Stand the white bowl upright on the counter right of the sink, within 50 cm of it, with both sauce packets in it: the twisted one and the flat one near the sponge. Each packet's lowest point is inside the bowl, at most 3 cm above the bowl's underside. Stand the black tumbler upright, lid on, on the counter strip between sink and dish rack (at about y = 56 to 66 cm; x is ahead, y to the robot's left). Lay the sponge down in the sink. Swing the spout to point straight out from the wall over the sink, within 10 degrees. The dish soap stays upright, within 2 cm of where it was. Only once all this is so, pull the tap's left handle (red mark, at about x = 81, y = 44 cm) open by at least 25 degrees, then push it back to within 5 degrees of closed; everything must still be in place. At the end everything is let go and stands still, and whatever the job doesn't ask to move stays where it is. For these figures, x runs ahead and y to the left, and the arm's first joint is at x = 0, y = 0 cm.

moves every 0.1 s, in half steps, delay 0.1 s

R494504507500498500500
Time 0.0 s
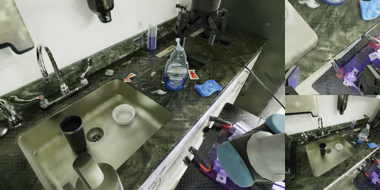C543 R544564378502600499599498513085

R477518523501492498500
R448540546502482494500
R418566565504472493500
R389594573505464491500
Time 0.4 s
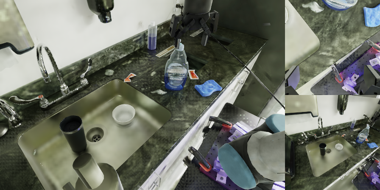C543 R538568383504600500598496520085

R365622571505458489500
R343650559506454487500
R330672539506450487500
R325690510508448488500
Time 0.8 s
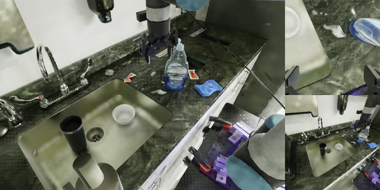C543 R513591396509599506589489544085

R331704483508448488500
R346708458508452488500
R367704439507456489500
R393686429506460491500
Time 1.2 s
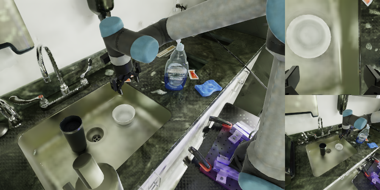C543 R483627393513598515570480569085

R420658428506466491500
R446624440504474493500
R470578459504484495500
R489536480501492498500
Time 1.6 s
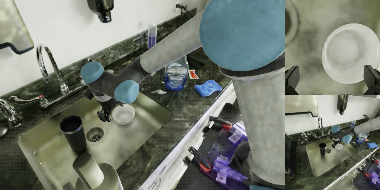C543 R468653381514597521554475580085

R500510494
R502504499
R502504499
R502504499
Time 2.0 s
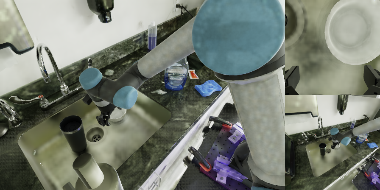C543 R467656380514597522552474581085

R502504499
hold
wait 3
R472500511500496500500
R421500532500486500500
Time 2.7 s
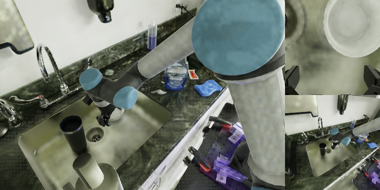C543 R467656380514597522552474581085

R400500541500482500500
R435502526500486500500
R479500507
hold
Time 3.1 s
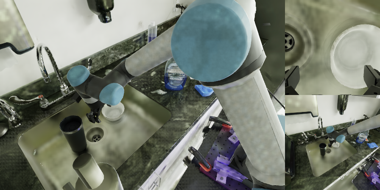C543 R454657385512597523545474586085

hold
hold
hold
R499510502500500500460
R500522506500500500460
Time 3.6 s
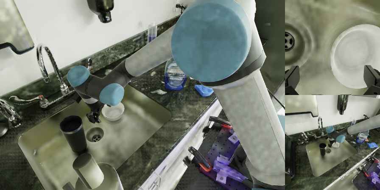C543 R454657385512597523545474586085

R502530509500500500460
R506532510500500500471
R506532510500500500487
R506532510
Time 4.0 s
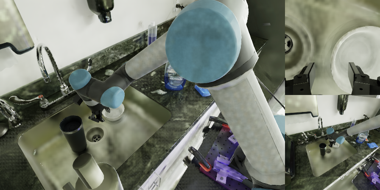C543 R454662386512597523544474586043

R506528510
R506526508
R506524508
R505518505
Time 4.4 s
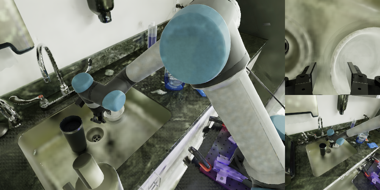C543 R455666387512597523544474586041

R505514505
R505512505
R505510505500502500460
R505506504500502500460
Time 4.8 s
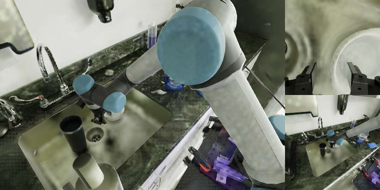C543 R455668388512597523544474586040

R503504503500502500460
R503504503500500500475
R503502503500500500491
R503502503500500500492
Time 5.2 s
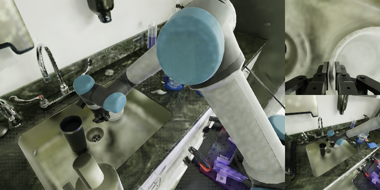C543 R455669388512597523545474586008

R504490501500502500492
R504478501500502500492
R502468501
R501464502
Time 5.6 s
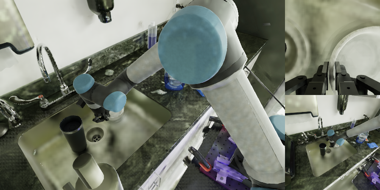C543 R456667388512597523545474585008

R499466504
R499476504
R497486503
R497490503
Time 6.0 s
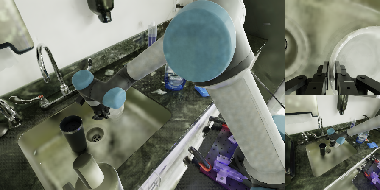C543 R456663388512597523545474585008

R497490503
R497492503
R497492503
R498494501
R499494502
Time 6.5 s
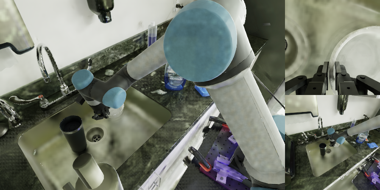C543 R456662388512597523545474585008

hold
hold
hold
R507478504
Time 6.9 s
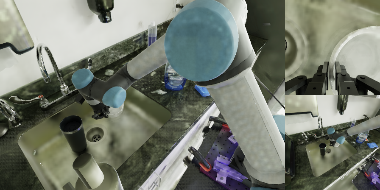C543 R456662388512597523545474585008

R529418516500506500492
R561344527498514499492
R593294530498520499492
R613286518500522500492
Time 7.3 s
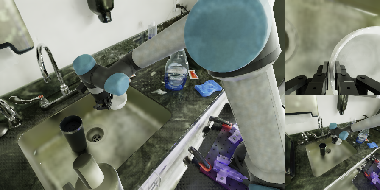C543 R462644392513597522550474583008

R612316506501518498492
R583378498501512498492
R540446497
R511490499
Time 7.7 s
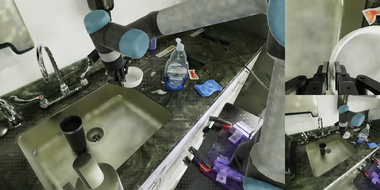C543 R479614393516597521557474578008

hold
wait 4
R508508538500508500492
R531526631500522500492
R575548742500540500492
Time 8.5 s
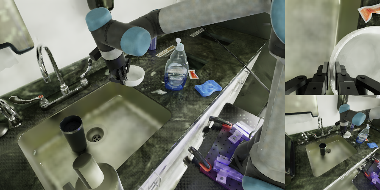C543 R481614397516597520560474576008

R562538691500530500492
R593546708500536500492
R613548703500536500492
R601542677500530500492
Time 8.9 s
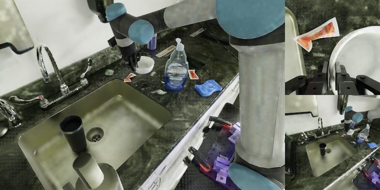C543 R495622435521597516575474561008

R566526599500516500492
R523510535
R519508528
hold
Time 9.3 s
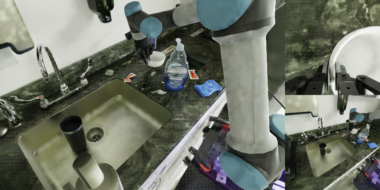C543 R507626454522596514581474552008

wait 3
R498512499
R498524499
R501528498
R501522498
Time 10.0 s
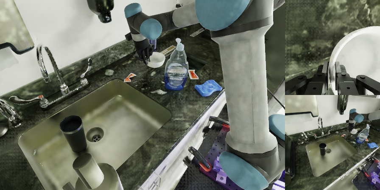C543 R507629455522596514581474552008

R501516498
R501512498
R501508498
R501504498500500500540
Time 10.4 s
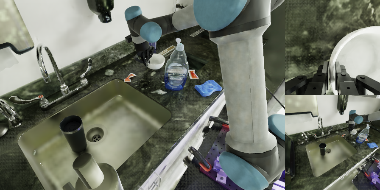C543 R507631455522596514581474552008

R501504498500500500540
R501504498500500500540
R501502498498500499531
R497490495498500499517
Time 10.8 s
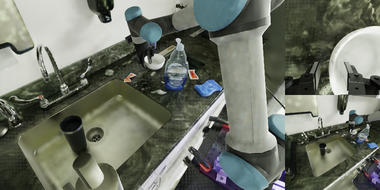C543 R507631454522596514581474552039

R495478495
R493468496
R491464495
R489462495
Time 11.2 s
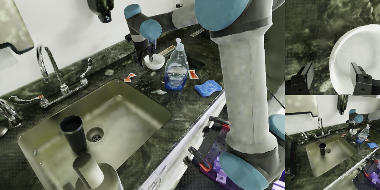C543 R507628454523597513581474552050

R489462495
R492468498
R494466498
R496464499
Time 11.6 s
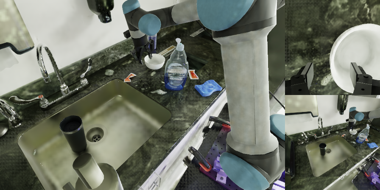C543 R506624453523597513581474552050

R496458499
R496458499
R496458499
R498458499
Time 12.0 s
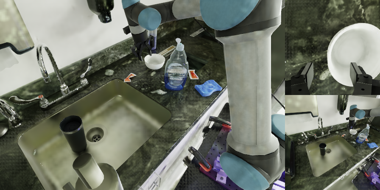C543 R505619453523597513581474552050

R498468499
R498478501
R498488501
R498490499
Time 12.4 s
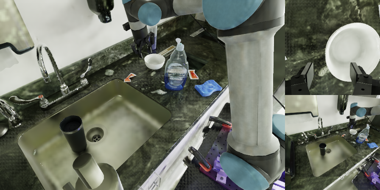C543 R505614453523597513581474552050

R498492499
R498492499
R498494499
hold
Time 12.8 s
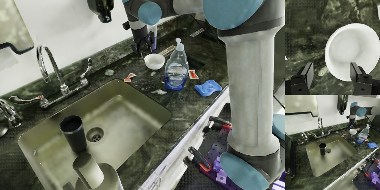C543 R505613453522597513581474552050

hold
R520502503499504502500
R576512508498516508500
R651524510494532515500
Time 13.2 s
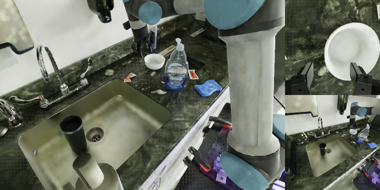C543 R507613453522597513582475551050

R713536502492546521500
R739544482491554525500
R735548459493558525500
R705546442494554523500
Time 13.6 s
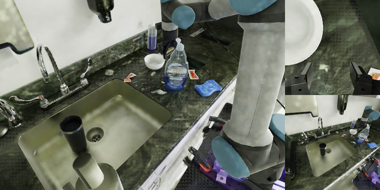C543 R544620452511599503596488526050

R658538439497544520500
R597526456498528514500
R543512479500514506500
R512504495
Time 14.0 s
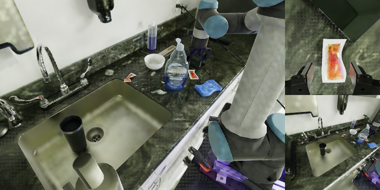C543 R570626443500600500600500502050

hold
hold
hold
R501514498
R499526498
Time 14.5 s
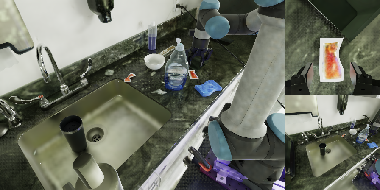C543 R570626443500600500600500501050

R497534497
R495536496
R493536496
R495526496
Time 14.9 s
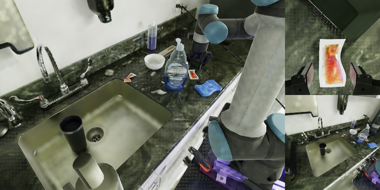C543 R570631442500600500600500500050

R497526497
R499530498
R499528498
R499518498
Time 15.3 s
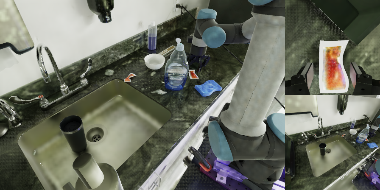C543 R570635442500600500600500500050

R499512498
R499510498
R501508498
R501506498
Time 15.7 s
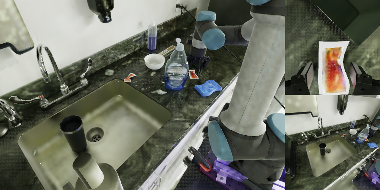C543 R570637442500600500600500500050

R499504498
R499504498498500499460
R499506498498500499460
R500504500500500500460
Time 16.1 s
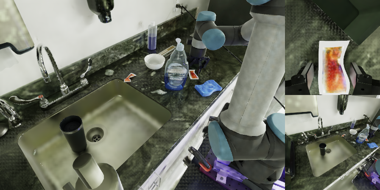C543 R570637442500600500600500500050

R499502502500500500466
R500500500500500500476
R500500500500500500477
R501488498500500500477
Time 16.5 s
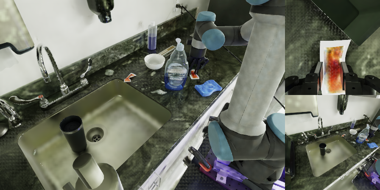C543 R570637442500600500600500500023

R500476500
R500466500
R499464502
R499468502
R495468505
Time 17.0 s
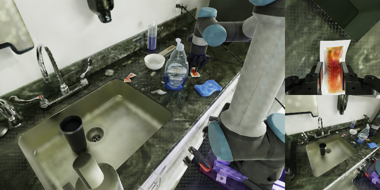C543 R570633442500600500600500500023

R490468506
R485464508
R485464508
R485466508
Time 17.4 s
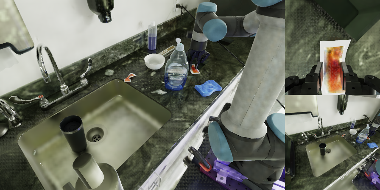C543 R568628442500600499600500500023

R491476504
R495486503
R499494502
R499494502
